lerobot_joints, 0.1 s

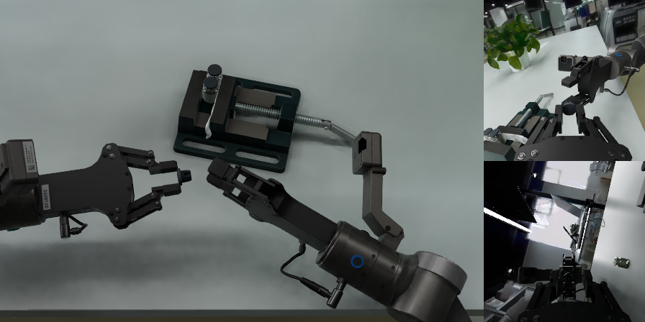R joints 19 21 -32 -73 96 35 29, 503 3 121, 47 86 17, 25 5 -97, 32. L joints -65 39 104 -58 -79 -50 -53, 495 56 124, 16 -99 3, -95 -17 -26, 18. Camera 155 8 735, 51 -4 -86, -1 -100 4
{"right_j1.pos": 18.9, "right_j2.pos": 21.1, "right_j3.pos": -31.5, "right_j4.pos": -73.4, "right_j5.pos": 96.4, "right_j6.pos": 35.3, "right_j7.pos": 29.2, "right_grip.pos": 45, "left_j1.pos": -64.6, "left_j2.pos": 39.0, "left_j3.pos": 103.8, "left_j4.pos": -57.8, "left_j5.pos": -79.3, "left_j6.pos": -49.5, "left_j7.pos": -52.8, "left_grip.pos": 24}

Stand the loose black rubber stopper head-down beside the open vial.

{"right_j1.pos": 19.1, "right_j2.pos": 21.1, "right_j3.pos": -31.4, "right_j4.pos": -73.7, "right_j5.pos": 96.6, "right_j6.pos": 35.0, "right_j7.pos": 29.0, "right_grip.pos": 44, "left_j1.pos": -64.5, "left_j2.pos": 39.0, "left_j3.pos": 103.9, "left_j4.pos": -57.8, "left_j5.pos": -79.2, "left_j6.pos": -49.5, "left_j7.pos": -52.6, "left_grip.pos": 18}
